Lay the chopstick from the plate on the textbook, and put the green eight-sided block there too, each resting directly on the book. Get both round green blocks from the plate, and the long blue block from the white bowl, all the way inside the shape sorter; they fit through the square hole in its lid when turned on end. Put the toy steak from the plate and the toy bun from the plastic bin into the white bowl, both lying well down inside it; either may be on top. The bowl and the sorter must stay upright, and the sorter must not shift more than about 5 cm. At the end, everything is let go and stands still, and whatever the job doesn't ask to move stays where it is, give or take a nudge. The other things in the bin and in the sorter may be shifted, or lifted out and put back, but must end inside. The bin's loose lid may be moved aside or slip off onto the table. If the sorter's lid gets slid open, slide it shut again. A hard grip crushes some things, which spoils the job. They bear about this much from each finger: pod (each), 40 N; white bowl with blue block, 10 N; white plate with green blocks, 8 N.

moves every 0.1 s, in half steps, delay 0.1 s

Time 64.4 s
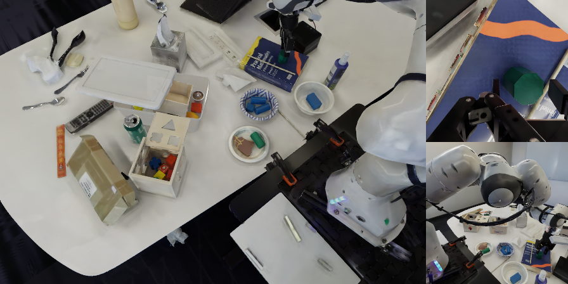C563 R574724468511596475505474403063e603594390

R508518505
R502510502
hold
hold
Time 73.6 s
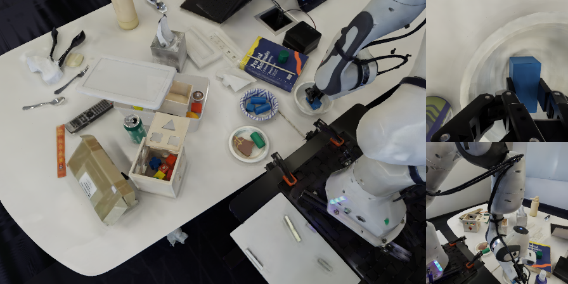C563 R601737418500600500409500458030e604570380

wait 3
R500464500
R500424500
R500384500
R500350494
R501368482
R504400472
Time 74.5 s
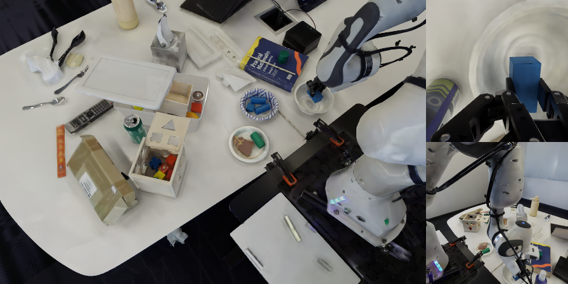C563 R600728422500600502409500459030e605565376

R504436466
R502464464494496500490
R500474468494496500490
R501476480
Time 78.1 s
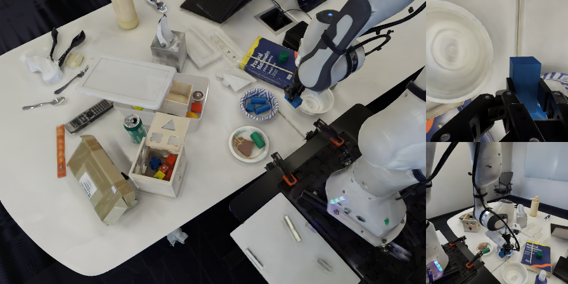C563 R571713403500600498419499441029e591549360

R424466441504490502490
R424466441504490502490
R422466441504490502490
R420466441504488502490
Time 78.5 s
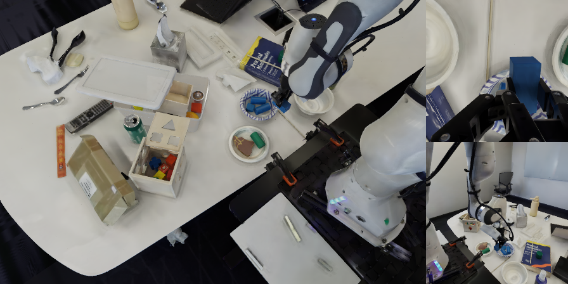C563 R559711396500600498424499435029e584547356

R418466439504488502490
R420466439502488500490
R422468439502490500490
R426468438502490500490
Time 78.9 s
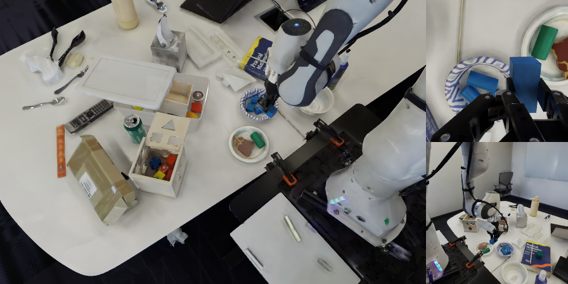C563 R545709389499600499430499428029e579545352

R428468440500490498490
R430468440500490498490
R428468442500490496490
R429470446502490496490
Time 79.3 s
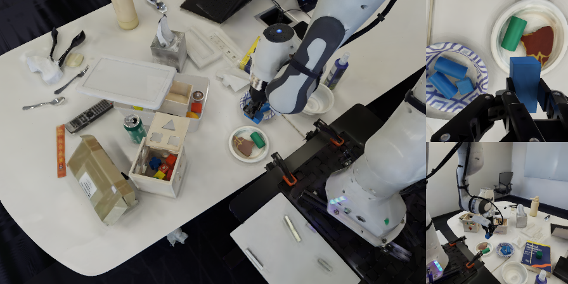C563 R533706381498600499436498423029e575544347

R425470449502490496490
R423472449502490496490
R423472451502490496490
R423472453502490498490
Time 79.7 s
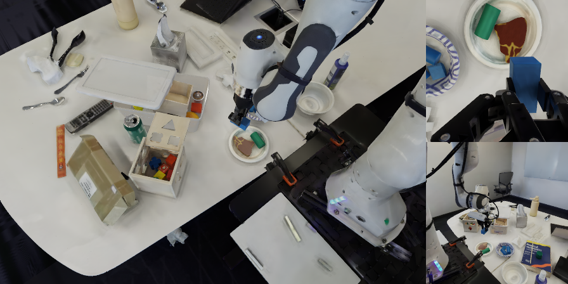C563 R520704373499600499443498418029e572543343

R423472453502490498490
R425474453502490496490
R425474453502490496490
R423476453500490496490
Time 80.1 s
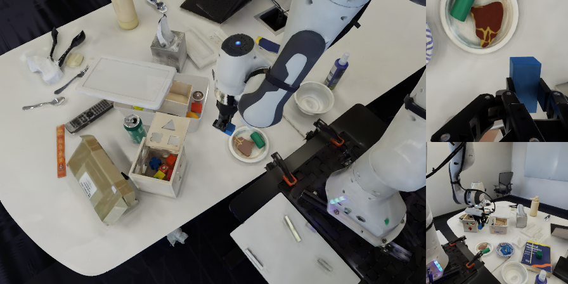C563 R508701366498600499450499413029e568543340

R421478453500490496490
R421480453500490498490
R419484453500490498490
R421488453500492496490
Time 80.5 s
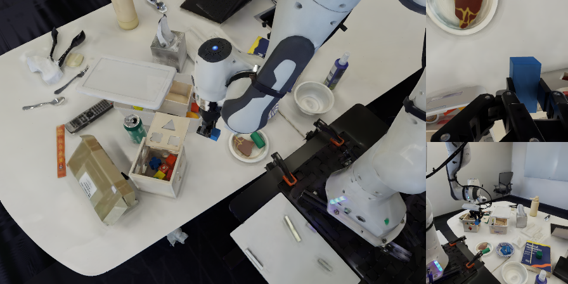C563 R496697359498600500458499409029e565543337

R419488451500492496490
R417488451500490496490
R417488453500490496490
R417488453500490496490
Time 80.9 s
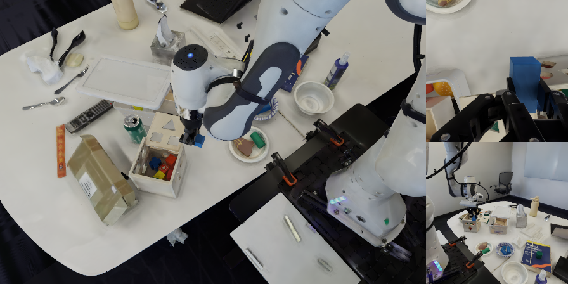C563 R483695351499600500465499406029e561545336

R415488455500490496490
R415490455500490498490
R415504457500490498490
R417520459500490496490
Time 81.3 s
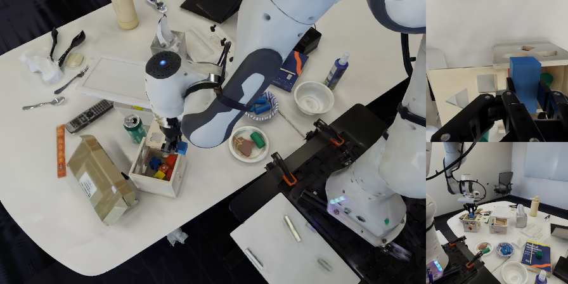C563 R471693344498600499472499404029e556548335

R428530464502490496490
R451558481502494496490
R472580498
R489592513
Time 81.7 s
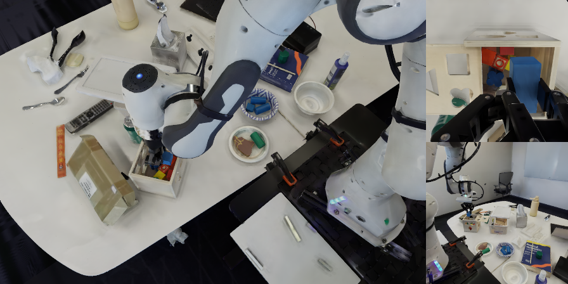C563 R462697336499600497478497402029e549553336

R491576517504504500490
R489566515504504502490
R489552513506504504490
R489544511506504504490
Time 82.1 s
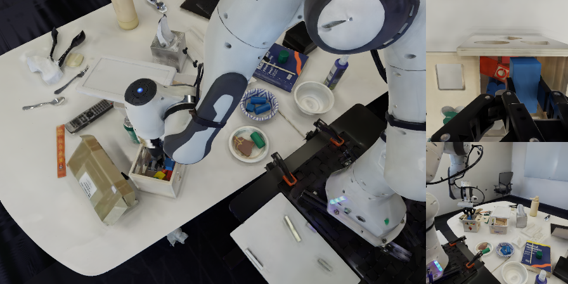C563 R462708337502600497478497402029e543560339

R489538509506502504490
R489532509504502504490
R491528509504502504490
R491524511504504504490
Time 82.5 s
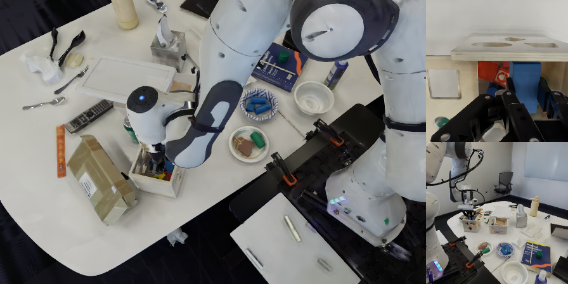C563 R462714337502600497479498402029e539564339

R491522511506504504490
R491522511506504504490
R491522509504504504490
R493516508504502504490
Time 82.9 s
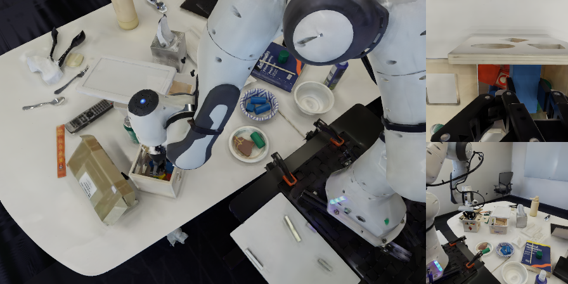C563 R462717337502600498478498402029e538566340

R493510508504502504490
R493504508504502504514
R493502508504502504511
R493500508504502504511
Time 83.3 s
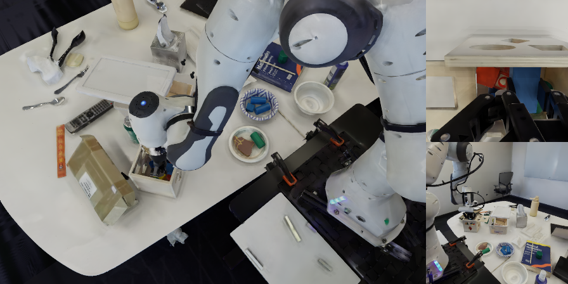C563 R462718337502600497478498402032e537567340

R493500508504502504500
R494502506
R496502504
hold
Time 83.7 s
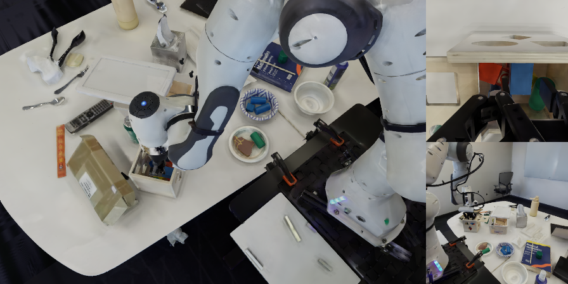C563 R461718338500600499478499403041e537567340

hold
hold
hold
hold
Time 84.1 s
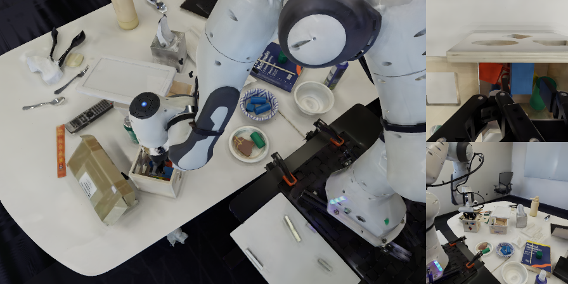C563 R460718338500600499477499403041e537567340

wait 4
R502456500
R502412500
R533386512500492500500
R574374524500486496500
R610410533500478494508
R630450536500476492508
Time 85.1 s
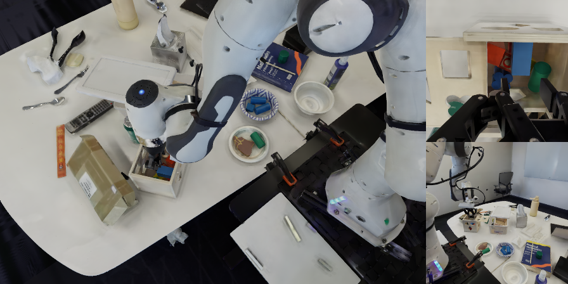C563 R460707341497600501480500402041e543561340

R634484532498474492506
R628500526496474496504
R618506525496472498500
R614506527498472500500
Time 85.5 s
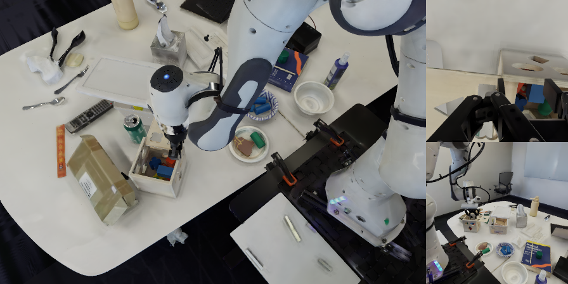C563 R475705348500600500490500400051e551554341

R610504531500470500505
R610502533500470500505
R608502535500470500500
R608502535500472500505
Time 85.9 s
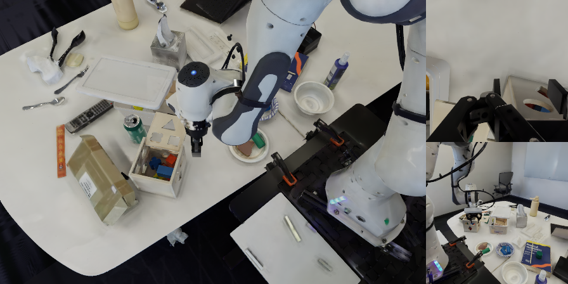C563 R489709353500600499502499400057e556552345

R608502535502472502505
R606502536502472502500
R606502534500472502505
R606502534500472500505
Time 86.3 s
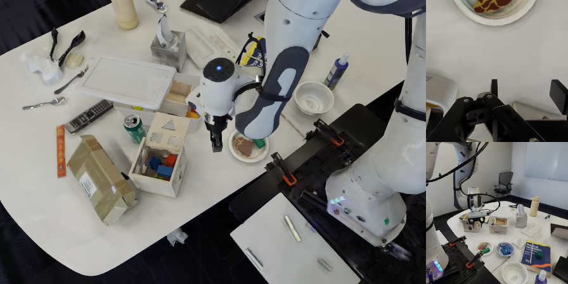C563 R503712359500600500514500401063e560551348

R604502534500472500500
R602504534500470502505
R602504532500470502505
R600504532500472502500
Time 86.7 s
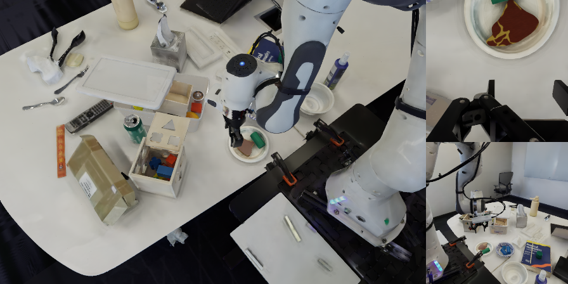C563 R516715365501600500526500403070e563551351

R598506530500472502505
R590506527500474502505
R577506519498478502500
R563506512498480502500
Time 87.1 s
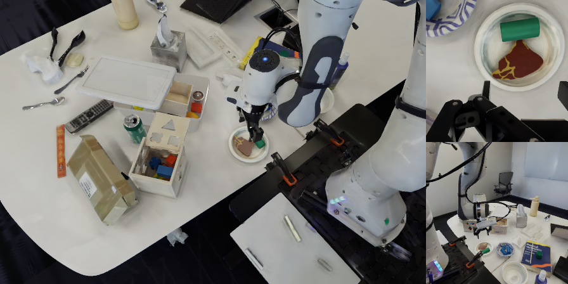C563 R530717371501600501537501407078e566552354

R544504505498484502500
R534508502498486502500
R528510500498488502500
R524510499498488502500
